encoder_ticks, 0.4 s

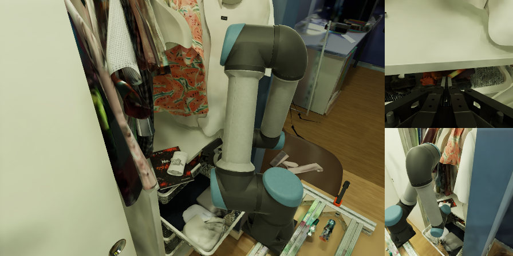R joints -239 -57 139 -40 -299 144, 415 -188 -54, 76 -30 -58, -24 -95 18, 1. Camera -105 535 846, 49 -60 -63, -77 -64 0
-666,1395,3634,1590,-1359,3681,1

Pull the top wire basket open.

-623,1338,3600,1813,-1242,3611,0
